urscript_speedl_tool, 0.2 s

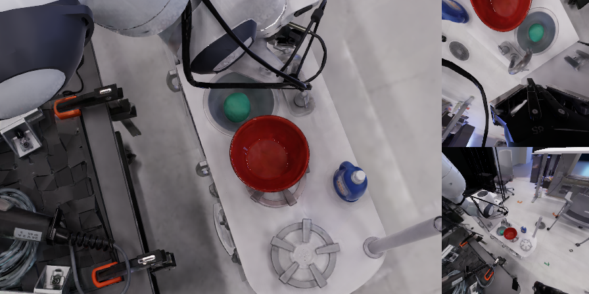R 96 927 452, 21 96 19, -90 12 43, 0. Camera 1130, 0 97 25, 100 0 0

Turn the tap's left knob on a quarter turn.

speedl(in_tool([-0.068, 0.050, 0.138, 0.19, -0.26, -0.66]), a=5)
rq_move(255)
